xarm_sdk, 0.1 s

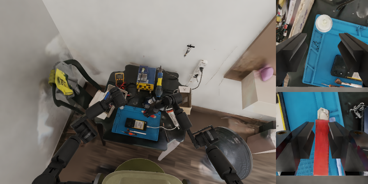R 530 -14 47, 11 35 -93, 95 -32 -1, 20. L 549 183 126, 17 2 -99, 9 -100 0, 46. Camera 79 26 1257, 46 2 -89, 6 -100 1
right.set_servo_cartesian([530.4, -14.5, 47.4, -179.4, -21.3, 70.8])
right.set_gripper_position(222)
left.set_servo_cartesian([549.4, 183.4, 126.4, -179.9, -9.9, 5.4])
left.set_gripper_position(506)

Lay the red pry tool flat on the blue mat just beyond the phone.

right.set_servo_cartesian([512.3, 27.2, 45.6, -179.4, -21.3, 78.8])
right.set_gripper_position(190)
left.set_servo_cartesian([546.8, 177.0, 127.0, -180.4, -9.6, 5.2])
left.set_gripper_position(511)
